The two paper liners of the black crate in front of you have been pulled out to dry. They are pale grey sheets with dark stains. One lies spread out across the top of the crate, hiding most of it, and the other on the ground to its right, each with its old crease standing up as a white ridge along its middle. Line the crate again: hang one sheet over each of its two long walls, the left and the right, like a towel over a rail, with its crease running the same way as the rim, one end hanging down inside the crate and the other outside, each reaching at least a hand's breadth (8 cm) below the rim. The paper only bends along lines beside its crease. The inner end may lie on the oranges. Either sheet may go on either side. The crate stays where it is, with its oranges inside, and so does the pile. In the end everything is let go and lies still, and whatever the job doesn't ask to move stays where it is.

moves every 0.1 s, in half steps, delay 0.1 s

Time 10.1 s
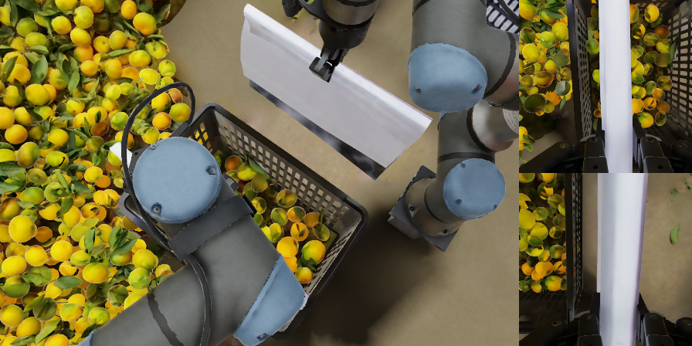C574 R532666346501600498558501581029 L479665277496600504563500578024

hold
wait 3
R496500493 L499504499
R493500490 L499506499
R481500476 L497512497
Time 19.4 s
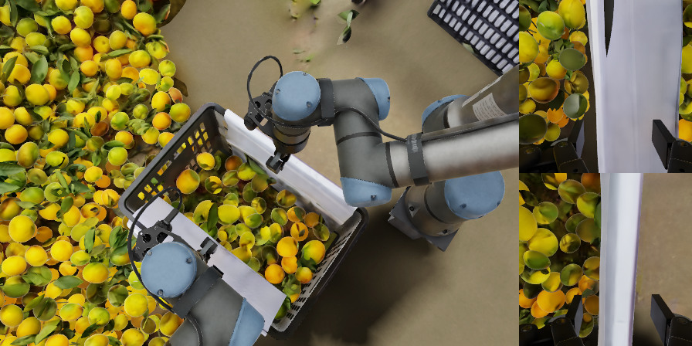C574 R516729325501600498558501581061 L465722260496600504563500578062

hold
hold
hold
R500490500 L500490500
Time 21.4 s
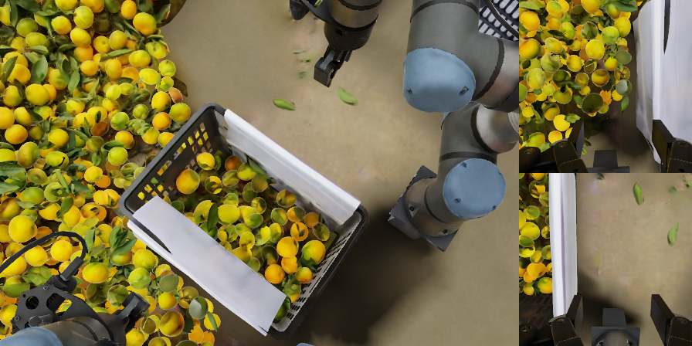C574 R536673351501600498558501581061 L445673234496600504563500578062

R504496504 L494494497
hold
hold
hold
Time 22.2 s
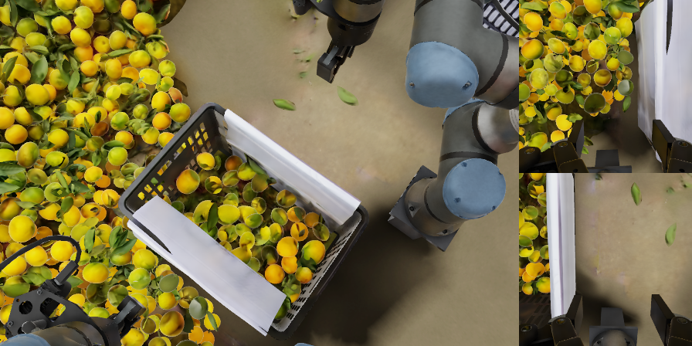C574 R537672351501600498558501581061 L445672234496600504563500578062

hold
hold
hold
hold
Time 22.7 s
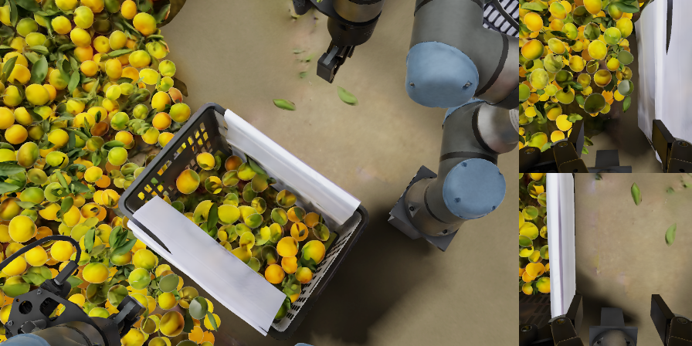C574 R537672351501600498558501581061 L445672234496600504563500578062

done
